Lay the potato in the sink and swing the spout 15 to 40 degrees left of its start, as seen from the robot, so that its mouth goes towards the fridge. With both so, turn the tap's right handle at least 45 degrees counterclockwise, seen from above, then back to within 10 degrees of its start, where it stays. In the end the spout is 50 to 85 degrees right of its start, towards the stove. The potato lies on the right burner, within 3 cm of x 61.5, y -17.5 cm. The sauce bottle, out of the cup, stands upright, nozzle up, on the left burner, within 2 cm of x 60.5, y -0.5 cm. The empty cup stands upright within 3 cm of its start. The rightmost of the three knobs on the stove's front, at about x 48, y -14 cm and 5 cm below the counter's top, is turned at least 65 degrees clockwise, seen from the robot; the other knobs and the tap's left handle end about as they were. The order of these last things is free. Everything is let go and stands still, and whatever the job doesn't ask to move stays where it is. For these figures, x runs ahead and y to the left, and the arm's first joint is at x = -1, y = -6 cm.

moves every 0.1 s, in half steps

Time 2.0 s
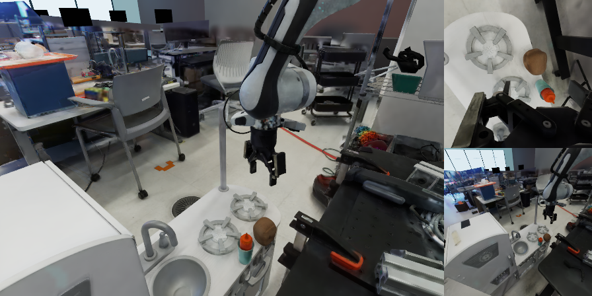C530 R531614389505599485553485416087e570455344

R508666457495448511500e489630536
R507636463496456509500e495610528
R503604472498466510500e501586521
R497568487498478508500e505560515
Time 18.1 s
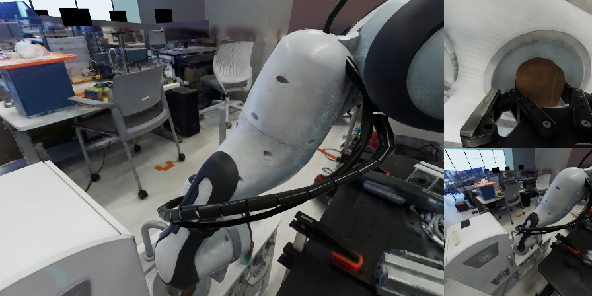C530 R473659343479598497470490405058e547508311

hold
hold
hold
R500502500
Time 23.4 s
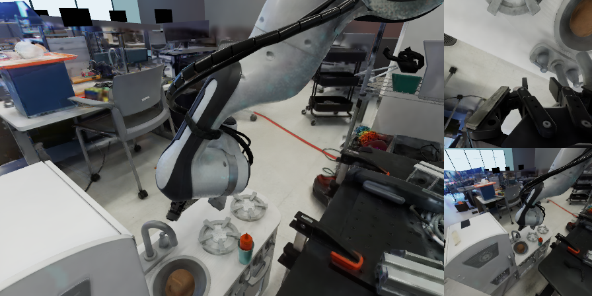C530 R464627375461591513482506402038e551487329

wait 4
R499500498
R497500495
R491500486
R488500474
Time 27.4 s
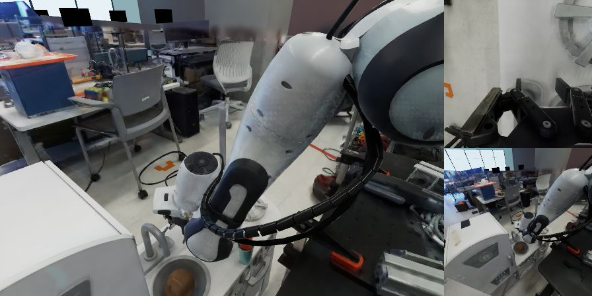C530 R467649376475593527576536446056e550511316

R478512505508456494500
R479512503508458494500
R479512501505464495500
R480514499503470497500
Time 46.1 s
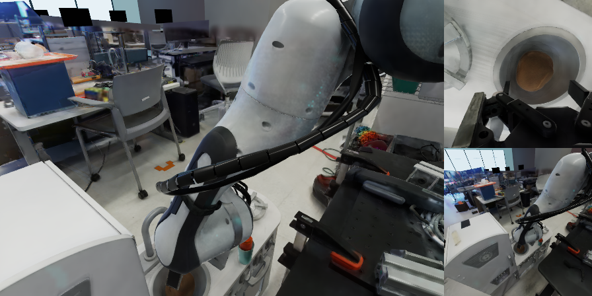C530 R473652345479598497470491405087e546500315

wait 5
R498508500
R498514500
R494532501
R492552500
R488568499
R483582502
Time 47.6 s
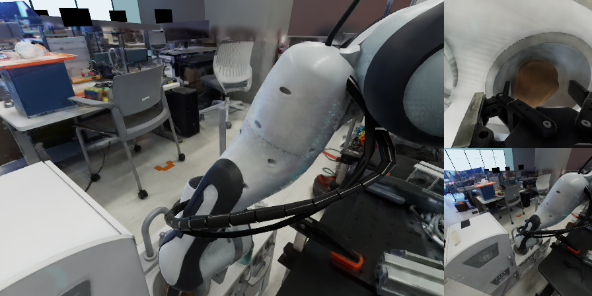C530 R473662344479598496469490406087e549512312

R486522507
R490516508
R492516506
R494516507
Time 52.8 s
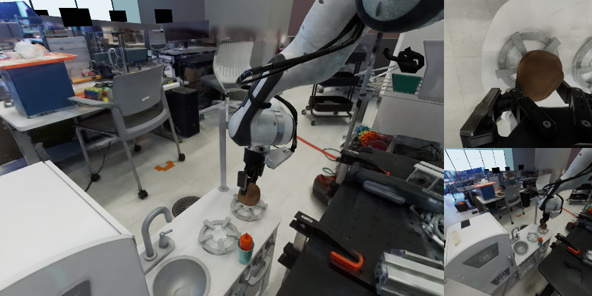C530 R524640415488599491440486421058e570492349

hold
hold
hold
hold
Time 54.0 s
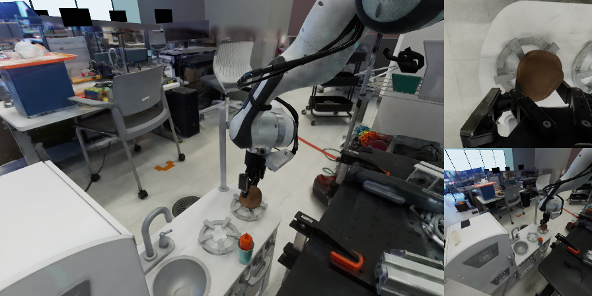C530 R525642413489599490440485422058e569492349

R490522514504500501530
R490518514503500503530
R490518514503500503530
R490518514503500503523
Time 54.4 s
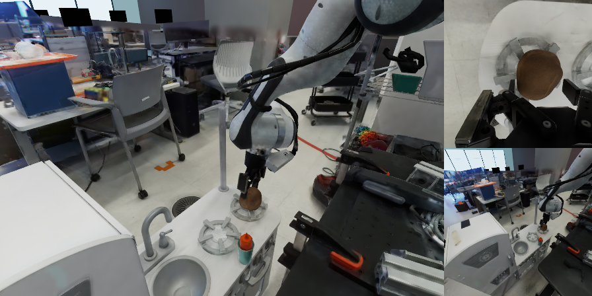C530 R525643413489599490440485422079e569493349

R490506514504500501513
R490492514
R492458515
R493430513
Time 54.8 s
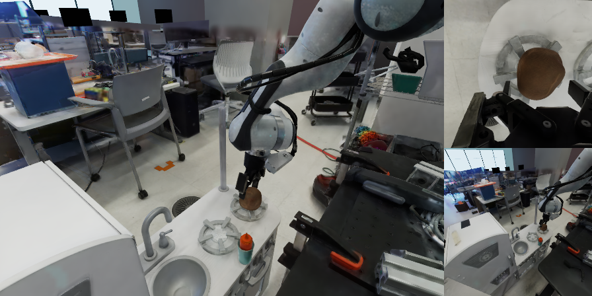C530 R524643414488599491440486421088e569493348

R494406492500500498475
R497390468499502496475
R496406415498502489477
R495426367498502483487
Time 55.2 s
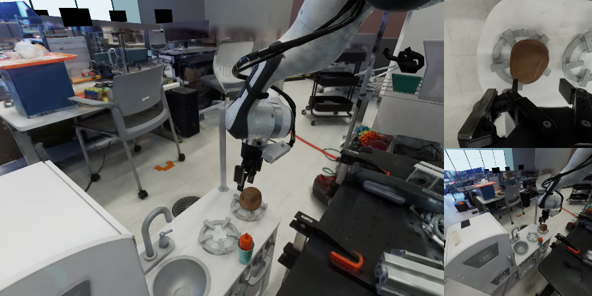C530 R521633411489599491440486421064e566484347

R494450328499502477500
R494464309500504473500
R499470308503504472500
R501470317502504474500
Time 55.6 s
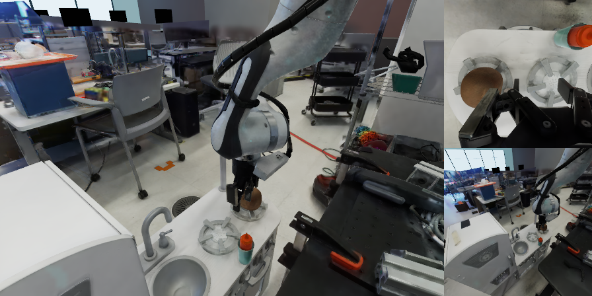C530 R516632384500599489439491421062e555475335

R506466345503504478500
R509466370503504480500
R513464413503504486500
R514466442502504490500
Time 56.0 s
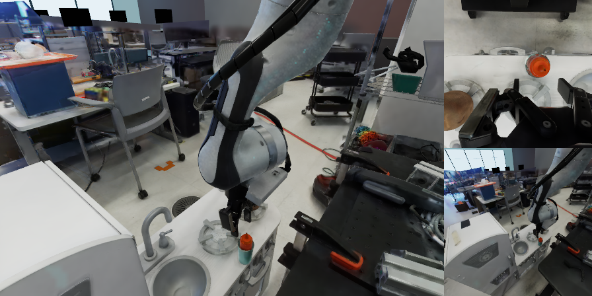C530 R514632364510599490438498421062e548471322

R515468471501504494500
R517470490
R515472497
R515472497
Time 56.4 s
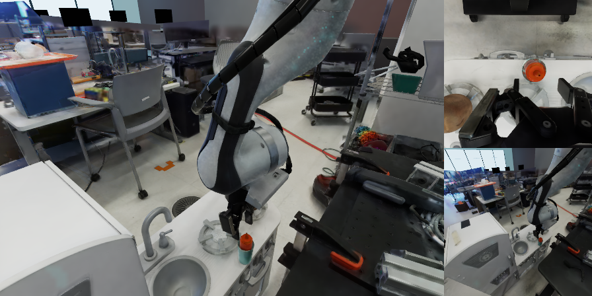C530 R515631363511599491438500422062e547470319

R512472495
R510474492
R508476492
R506482493
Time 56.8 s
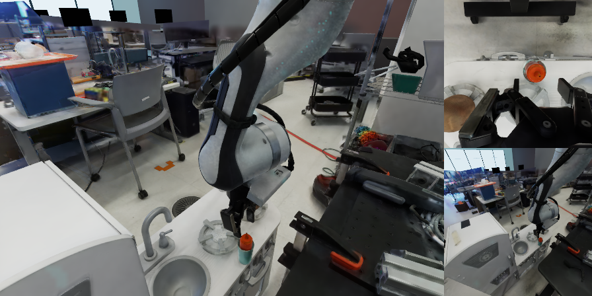C530 R516629362512599490437500422062e547468319

R503490495
R501498496
R499504498
R497506497
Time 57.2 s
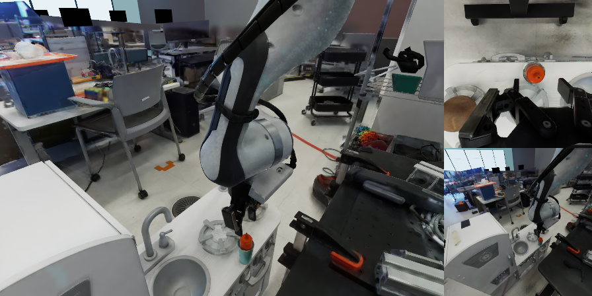C530 R517627362512599490437500423062e547466319

R496506499
R496506501
R497506503
R499506504
R499506506
R499506506
R499506506
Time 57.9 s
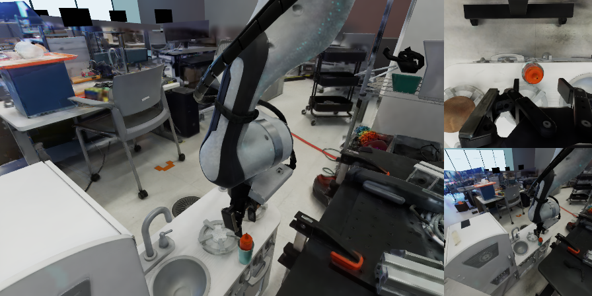C530 R516627361512599490437499423062e547466319

R499506506
R499506504
R497504503
R497504503
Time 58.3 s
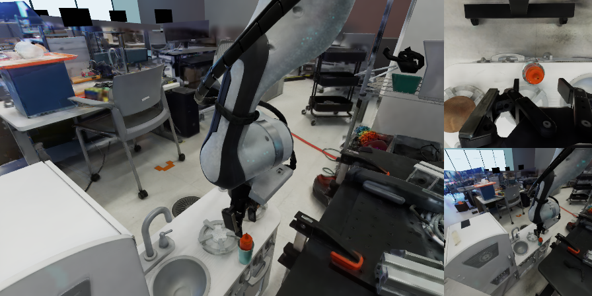C530 R517628361512599490437500422062e547466319

R497502503
R497502503
hold
R500506500
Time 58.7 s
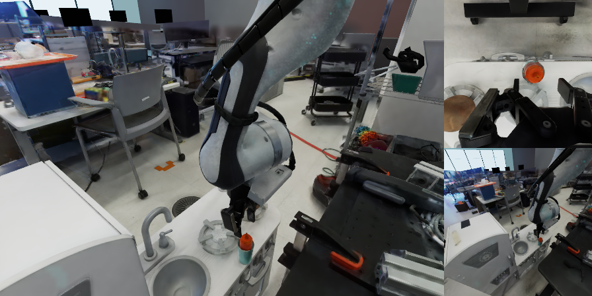C530 R516628362511599490437500422062e547467319

R502512499
R505530497
R505546497
R505560495
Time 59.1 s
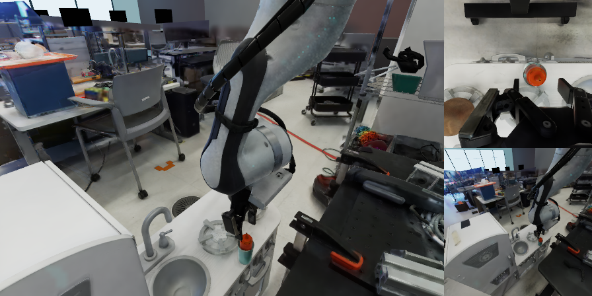C530 R517632361512599490437500422062e547470319

R503566495
R501558496
R497544497
R494526499
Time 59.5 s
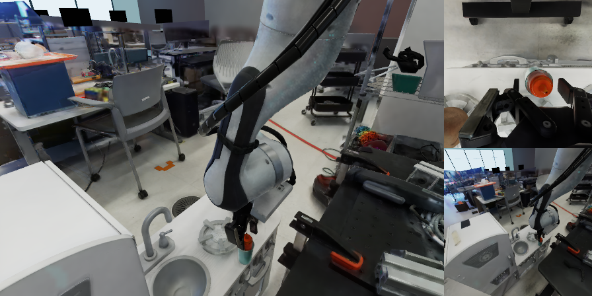C530 R518640361513599491437501422062e546476320

R492510500
R492502498
R492498498
R495498497499502504460
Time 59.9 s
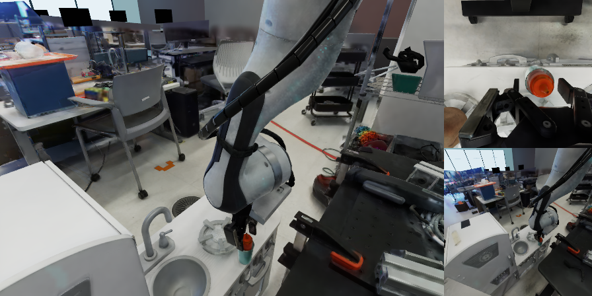C530 R518641361512599491437501422061e546478321

R497500495499502504460
R497500495500502502460
R501498496498502501460
R500498498500500500460
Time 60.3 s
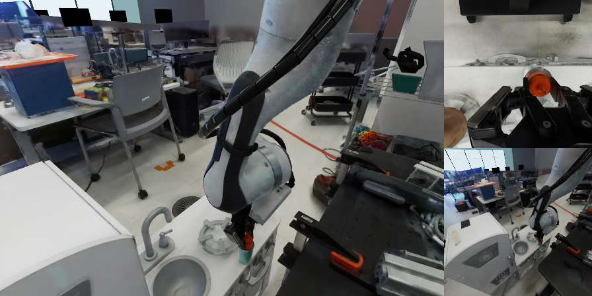C530 R517641361511599491437500422035e547478321

R500498498500500500465
R501496496500500500465
R501492496500500500465
R503484495
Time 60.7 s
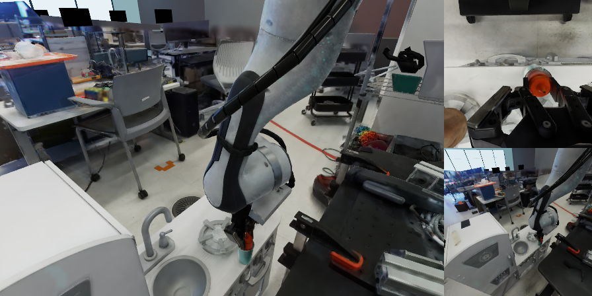C530 R517641361511599491436500423035e547478321

R505476495
R508460492
R511444490
R513420487
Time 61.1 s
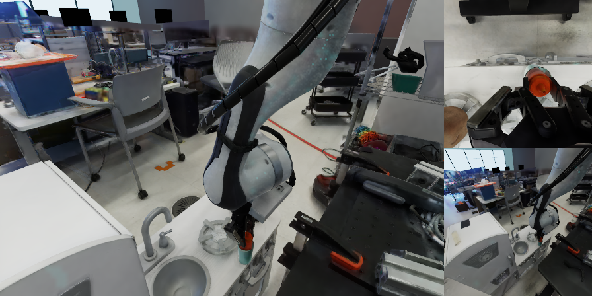C530 R517638361511599491436500423035e547475321

R516400485
R516386485
R520380486
R510394500
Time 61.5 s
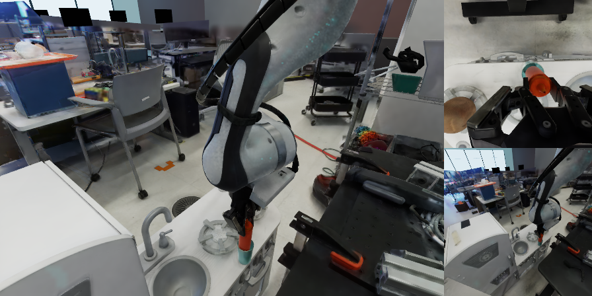C530 R516626361509599492435500424035e548465320

R500410510
R475444535497496495490
R455472557495496495490
R434498577495496495490
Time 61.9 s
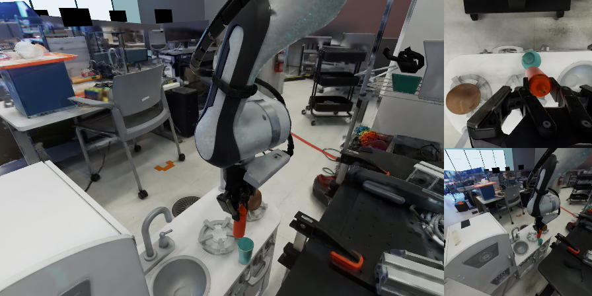C530 R511618366508599491435498424035e549460319

R420518592498496493490
R425542589498498493490
R435560581500498492490
R457580558500498492490
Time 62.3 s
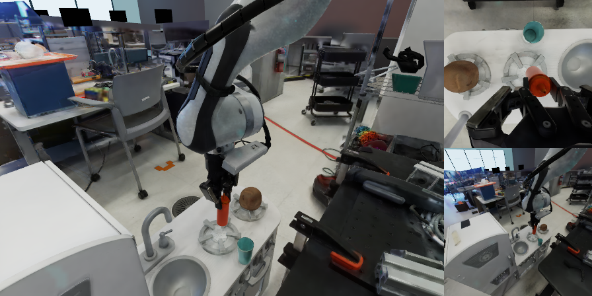C530 R500620377508599490436497424035e548470322

R477590538500496492490
R489588520502496492490
R495580511502496492490
R496564507499498494490
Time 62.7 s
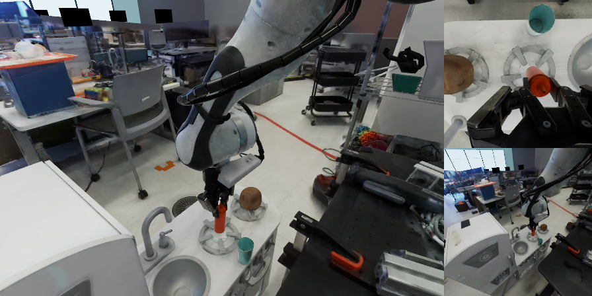C530 R499632379509599490436498423035e548483324

R496550507499498494490
R496534509
R496524507
R499514506
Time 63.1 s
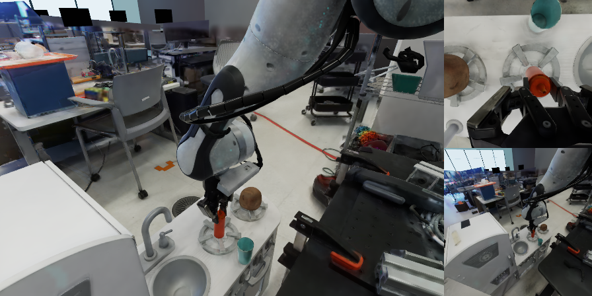C530 R499637380509599491436498423035e549489325

R499508504499498494490
R501504502499498494490
R502502500499498494490
R502502500499498494490
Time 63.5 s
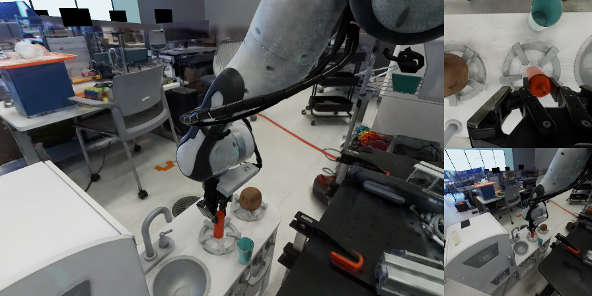C530 R498638380509599491436498423035e549490325

R502502500499498494490
hold
R502502500499500496527
R503500503499500498527
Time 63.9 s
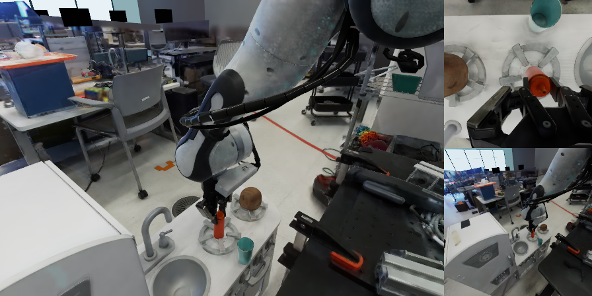C530 R498638380511599490436499423039e549490325

R503500503500500498527
R503498503500500500520
R501490502500500500511
R502482500
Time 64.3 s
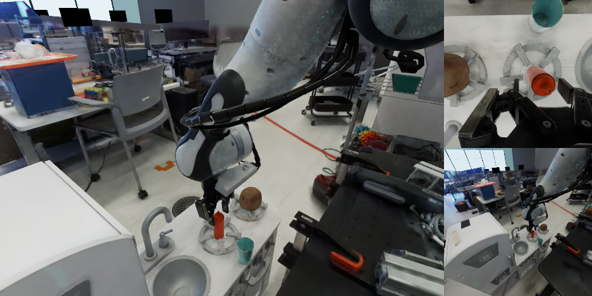C530 R498638381511599490436500423063e549490325

R500456498
R501432496
R514412495
R529398491
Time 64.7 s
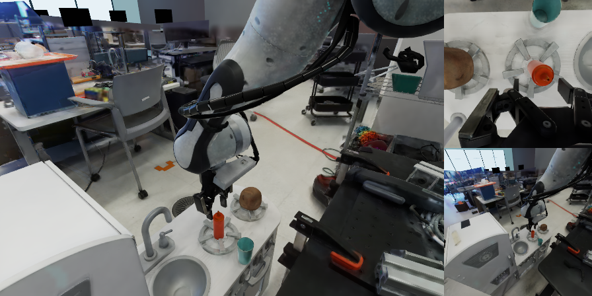C530 R497633383510599491436500423063e549487325

R566416491
R597440488499496498500
R628480490505496495460
R644512491512496493460
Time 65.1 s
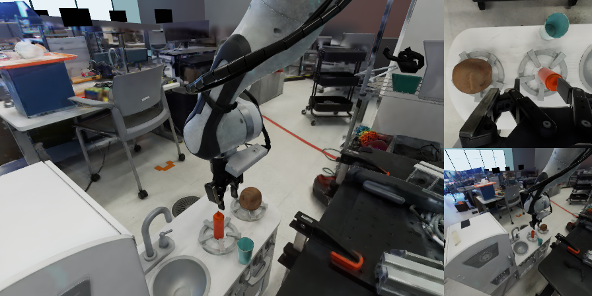C530 R508627385513599492435502424055e549478326

R649544487520496493460
R648564482525494490460
R630578472525494492460
R615588466522494493470
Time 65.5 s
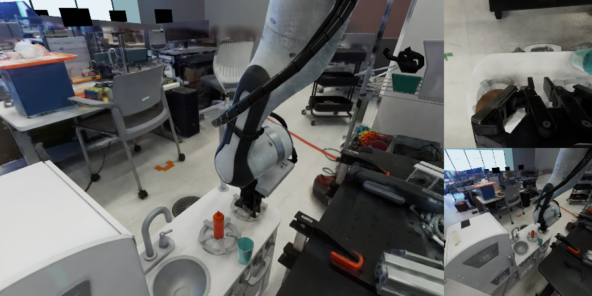C530 R529638383519598500436512424016e549480325

R591594462517494498479
R573596462512496501489
R551592469511498505500
R534588477510498509500
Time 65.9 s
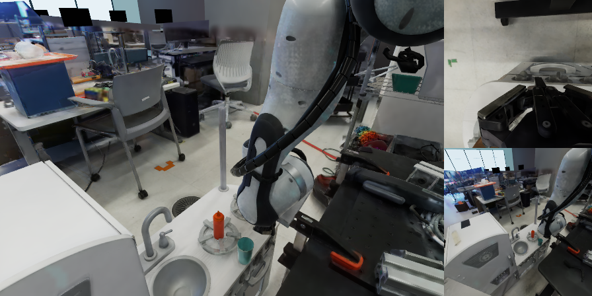C530 R540653377521598505438518424000e548491323

R514582491511498513500
R501580502513498515500
R497572512513498515500
R494564515513498515500
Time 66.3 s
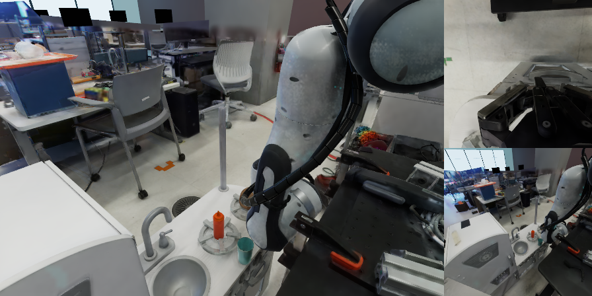C530 R542665375517598509438518424000e550501324

R494548517511498513500
R492534517510498511500
R492518517506498510500
R492506517506500508500e511510513
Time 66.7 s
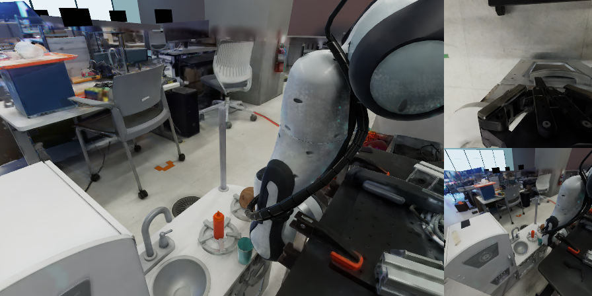C530 R542671377515598512438518424000e553508324

R492498515504500507500
R495496511505500505500
R496494507505500505500
R495494505505500505500
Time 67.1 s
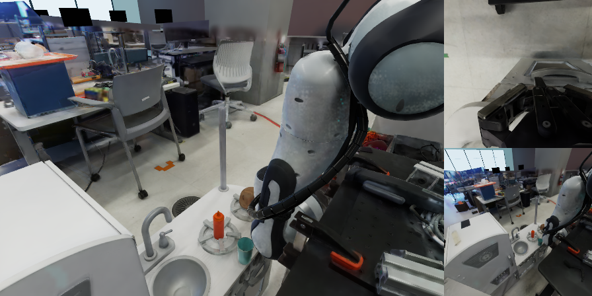C530 R542671378514598512438518424000e554508325

R495494505505498505500
R495494505505498505500
R495492503
R495492503
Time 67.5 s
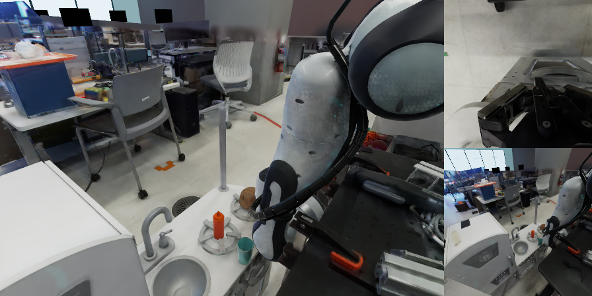C530 R542671378512598513437518424000e554509326

R495492503
R497492503
R497492503
R497492503
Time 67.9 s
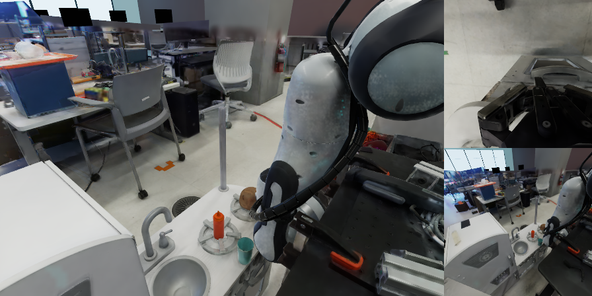C530 R542671378512598514437518424000e554509326

R498492508
R498492510
R499492514
R500492516
R504492519
R505492522
R507492524
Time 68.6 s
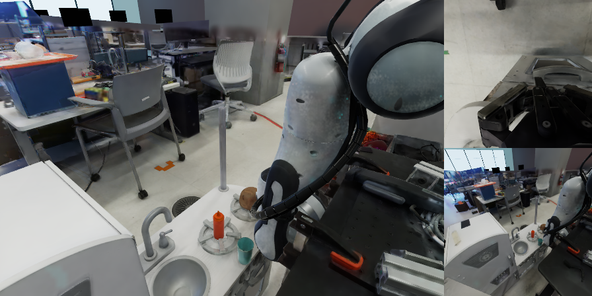C530 R543671379512598514438519424000e554509326

R507490524
R507492524
R508492525
R508492527
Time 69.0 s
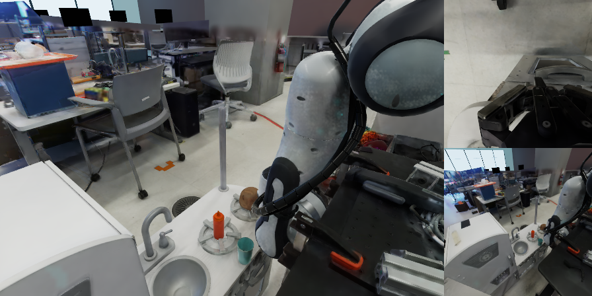C530 R544671380511598514437518424000e555508328

R510492527
R508492525
R508494525
R508494525
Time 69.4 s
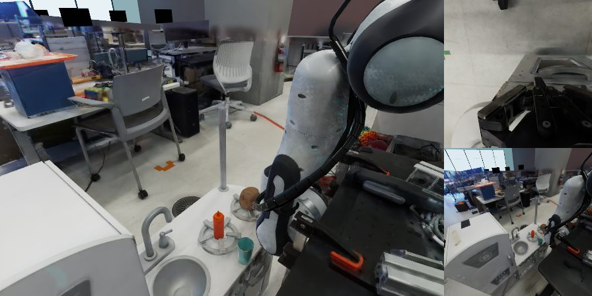C530 R544671381511598514437518424000e556508329

R510494525
R508494525
R508494525
R508494525e510496517
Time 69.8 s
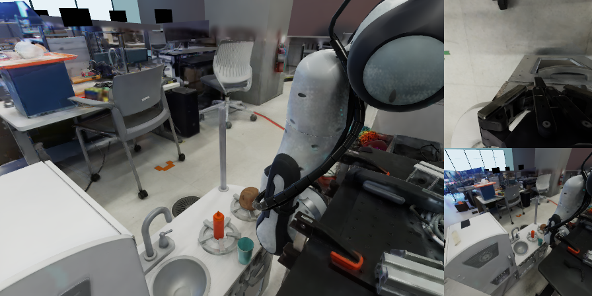C530 R544671381511598514437518424000e556508329

R508494525e510496517
R510494525
R510494525
R512492526
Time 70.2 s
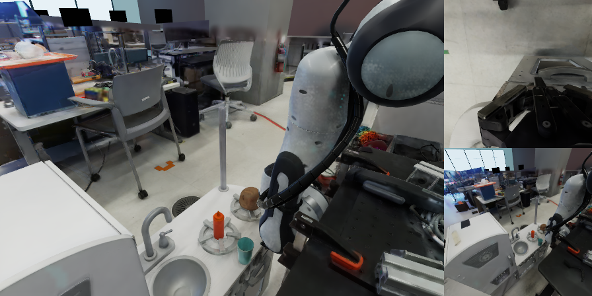C530 R545671381511599513438517423000e557507331

R515492524
R517490523
R518486519
R518480512500502498500
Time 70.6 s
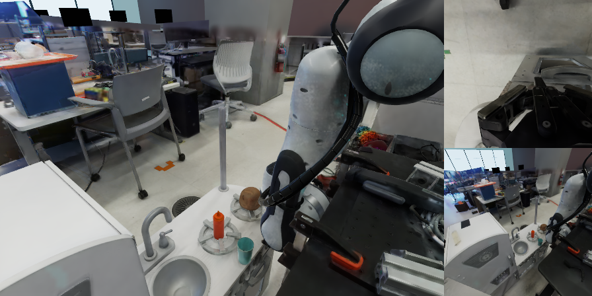C530 R546670383511598514438517424000e557507332

R515472506497502497500
R514464495491502496500
R512458486487502495500
R507450479483502494500
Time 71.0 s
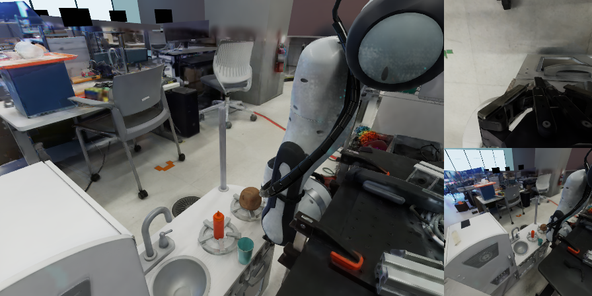C530 R546666384510599513438517424000e557503334

R502444474481502493500
R501436469481502491540
R497430470481502491540
R492422473483502492540
